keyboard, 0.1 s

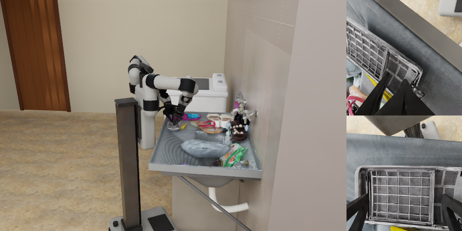R 7 754 1921, -41 89 -20, -3 21 98, 89. L -9 766 1995, 25 81 -53, -32 59 74, 0. Base. Camera 792, 0 34 94, 100 0 0

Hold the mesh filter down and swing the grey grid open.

R> a2 f5 s3 j1 L> s1
